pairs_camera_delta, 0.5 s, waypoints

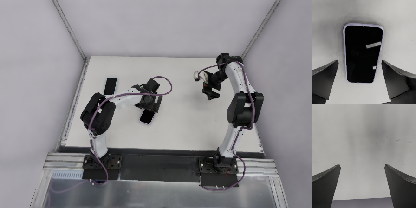R 301 -71 973, -39 41 83, 13 -86 49, 90. L -43 27 1029, 15 16 98, 95 27 -19, 89. Camera 949, 0 -49 -87

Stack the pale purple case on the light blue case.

R: position x=+0 y=+0 z=+0 rotation rx=+0.0 ry=-0.1 rz=+0.0 grip=+1 | L: position x=+5 y=+2 z=-2 rotation rx=-0.1 ry=+1.7 rz=+3.4 grip=+1
